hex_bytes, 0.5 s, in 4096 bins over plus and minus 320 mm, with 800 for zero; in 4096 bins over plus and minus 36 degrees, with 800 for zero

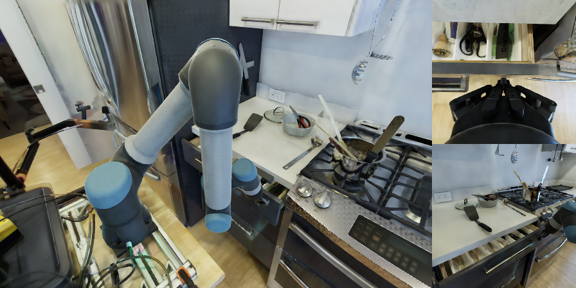R 162 734 602, 29 92 28, 69 0 -72, 1. Camera 641, -2 58 82, 100 3 0

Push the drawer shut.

8677FE84580288A7FCFEA
